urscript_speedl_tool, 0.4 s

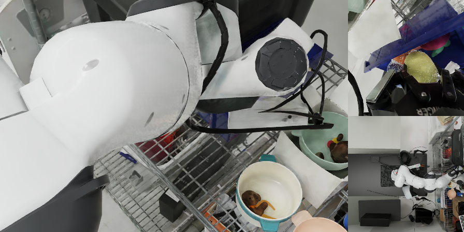R 160 703 585, 7 78 62, -100 7 2, 59. Camera 849, 0 83 56, 100 0 0

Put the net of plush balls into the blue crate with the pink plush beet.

speedl(in_tool([0.009, -0.001, 0.020, 0.02, 0.03, 0.00]), a=5)
rq_move(194)
